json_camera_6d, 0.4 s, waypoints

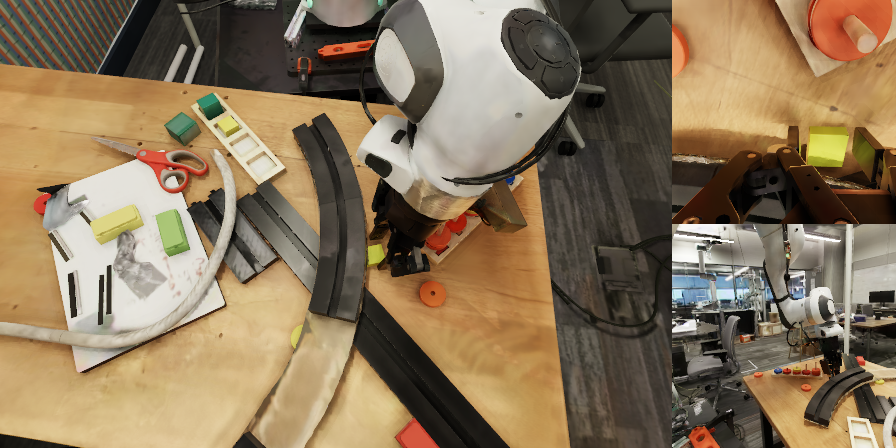R 67 37 562, -21 47 86, 21 88 -43, 40. Camera 535, 0 -45 -89
{"arm": {"position": [0.067, 0.037, 0.562], "rotation": [0.953, -0.091, 0.288, 0.212, 0.879, -0.426], "gripper": 0.040}}

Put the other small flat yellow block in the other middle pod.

{"arm": {"position": [0.065, 0.041, 0.562], "rotation": [0.955, -0.091, 0.281, 0.212, 0.872, -0.440], "gripper": 0.040}}
